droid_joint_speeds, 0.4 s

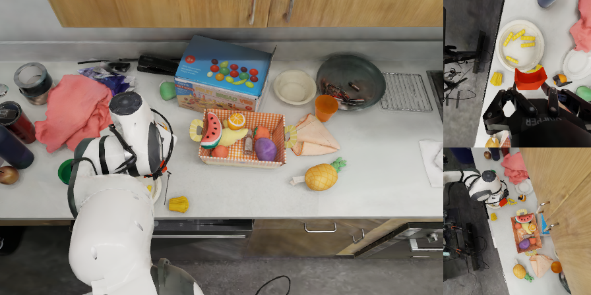R joints 35 16 -20 -116 6 134 79, 589 162 121, 7 0 -100, 92 39 6, 69. Camera 157 -56 1073, 46 2 -89, 4 -100 0

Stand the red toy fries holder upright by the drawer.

[-0.19, -0.27, -0.03, -0.25, 0.37, -0.08, -0.37, 0.68]
